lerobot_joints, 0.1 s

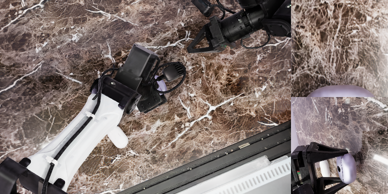R joints 32 99 58 -11 -44 46, 307 -108 122, 8 82 -57, -1 -57 -82, 0. L joints -51 119 80 -27 13 32, 267 7 36, 8 -45 -89, -100 -9 -4, 65. Camera 124 88 753, 17 -7 -98, -38 -93 0
{"right_j1.pos": 31.7, "right_j2.pos": 98.8, "right_j3.pos": 57.9, "right_j4.pos": -11.4, "right_j5.pos": -43.7, "right_j6.pos": 45.6, "right_grip.pos": 0, "left_j1.pos": -51.4, "left_j2.pos": 118.6, "left_j3.pos": 79.7, "left_j4.pos": -26.7, "left_j5.pos": 12.5, "left_j6.pos": 31.5, "left_grip.pos": 68}

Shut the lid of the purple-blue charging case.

{"right_j1.pos": 31.7, "right_j2.pos": 98.7, "right_j3.pos": 57.4, "right_j4.pos": -11.3, "right_j5.pos": -43.4, "right_j6.pos": 45.7, "right_grip.pos": 0, "left_j1.pos": -52.1, "left_j2.pos": 121.0, "left_j3.pos": 80.3, "left_j4.pos": -25.7, "left_j5.pos": 12.3, "left_j6.pos": 32.0, "left_grip.pos": 63}
